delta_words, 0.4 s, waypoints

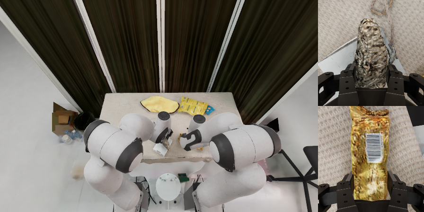R 208 1116 449, 0 100 0, -39 0 -92, 44. L 10 1094 451, 0 100 -3, 87 1 50, 38. Camera 1169, -2 82 56, 100 2 0

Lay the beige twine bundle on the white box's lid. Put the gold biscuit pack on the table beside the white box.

R near 1 tipaway 0 close 1 L right 8 down 7 away 10 tipaway 1 ccw 1 close 38
